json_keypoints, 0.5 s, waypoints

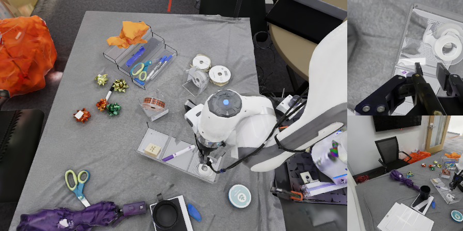R 468 15 98, 2 -1 -100, 9 100 -1, 28. Camera 555 261 852, 3 -45 -89, -100 -6 0
{"arm": {"points": [465.1, 15.9, 218.4, 465.7, -8.8, 98.6, 469.8, 38.7, 98.3]}}

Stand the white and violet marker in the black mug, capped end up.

{"arm": {"points": [562.3, 10.1, 208.1, 572.4, -10.9, 88.0, 551.3, 32.1, 88.2]}}
